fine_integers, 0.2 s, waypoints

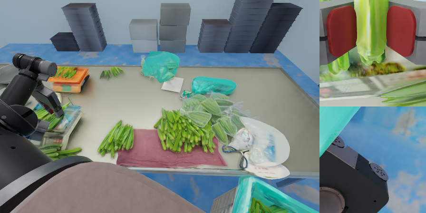R 143 -563 67, 0 0 -100, -79 -61 0, 106. L 203 876 190, -3 31 -95, 6 -95 -31, 18. Base. Head 30 48. Camera 67 41 862, 57 34 -74, 50 -86 -1
14304,-56252,6657,-28146,13874,-38,10600,20254,87607,18996,-28206,-956,295,1831,0,0,0,5246,8392

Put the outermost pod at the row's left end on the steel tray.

14310,-56246,6657,-28151,13878,-12,10580,18323,92715,19204,-27604,-1368,388,1753,0,0,2,5254,8387
